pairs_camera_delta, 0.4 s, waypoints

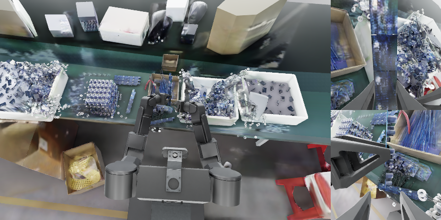R 61 -32 1226, -69 -14 71, 73 -6 68, 38. L 21 -84 1256, 71 -22 67, 70 12 -71, 25. Camera 1291, 1 -46 -89

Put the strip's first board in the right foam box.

R: position x=-29 y=-12 z=+38 rotation rx=-0.4 ry=-0.1 rz=-0.3 grip=+1 | L: position x=+0 y=+0 z=+0 rotation rx=+0.0 ry=+0.0 rz=+0.1 grip=-25
